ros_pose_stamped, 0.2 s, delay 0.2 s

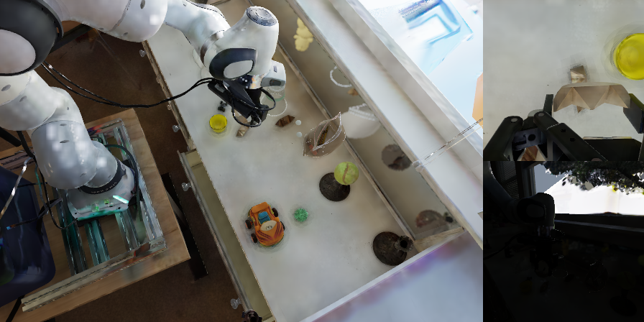R 449 -14 89, -15 -6 -99, -39 92 1, 74. Camera 236 -462 877, 17 37 -91, 91 -42 0
pose: {position: {x: 0.4487, y: -0.0138, z: 0.0886}, orientation: {x: 0.200, y: -0.977, z: 0.012, w: 0.079}}
gripper: {position: 0.0738}

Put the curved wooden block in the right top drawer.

pose: {position: {x: 0.3999, y: -0.0822, z: 0.1248}, orientation: {x: 0.146, y: -0.989, z: -0.023, w: 0.011}}
gripper: {position: 0.0333}
